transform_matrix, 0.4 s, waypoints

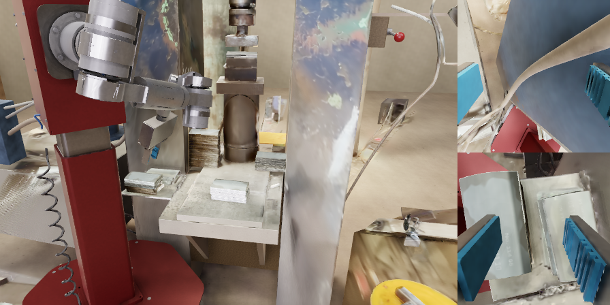R 230 122 87, -18 34 -92, 84 55 4, 45. L 255 454 475, 55 -4 -83, 47 -81 35, 74. Camera -160 -951 550, 52 77 -37, 83 -56 0
right matrix: -0.516 0.837 -0.184 0.230 0.764 0.546 0.343 0.122 0.387 0.036 -0.921 0.087; gripper: 0.045
left matrix: 0.691 0.466 0.552 0.255 0.579 -0.814 -0.038 0.454 0.432 0.347 -0.833 0.475; gripper: 0.074

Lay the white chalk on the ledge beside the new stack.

right matrix: -0.126 0.992 0.007 0.318 0.939 0.117 0.324 0.090 0.321 0.047 -0.946 0.065; gripper: 0.044
